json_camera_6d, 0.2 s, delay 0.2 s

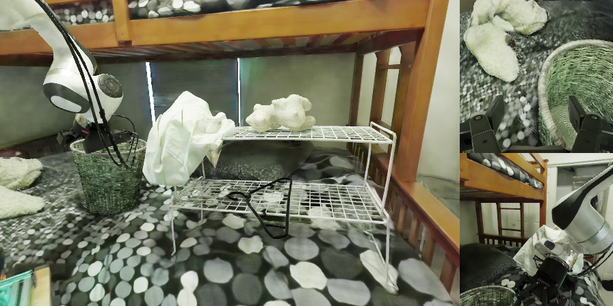R -529 -38 911, -64 40 65, 57 -31 76, 71. Camera 538, -4 -96 -29
{"arm": {"position": [-0.529, -0.038, 0.911], "rotation": [-0.512, -0.859, 0.030, 0.573, -0.315, 0.757], "gripper": 0.071}}

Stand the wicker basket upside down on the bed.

{"arm": {"position": [-0.545, -0.020, 0.930], "rotation": [-0.513, -0.858, 0.029, 0.573, -0.316, 0.756], "gripper": 0.071}}
